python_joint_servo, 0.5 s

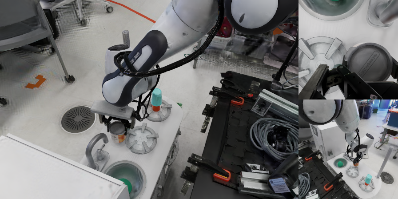R joints -10 79 11 -73 7 148 64, 661 31 68, -3 27 -96, 98 21 3, 65. Camera 345 430 813, 27 -60 -75, -91 -41 0
arm.servo_j([-0.180, 1.377, 0.191, -1.272, 0.122, 2.578, 1.113])
arm.gripper.move(0.065)

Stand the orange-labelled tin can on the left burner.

arm.servo_j([-0.246, 1.172, 0.182, -1.693, 0.220, 2.805, 1.181])
arm.gripper.move(0.026)
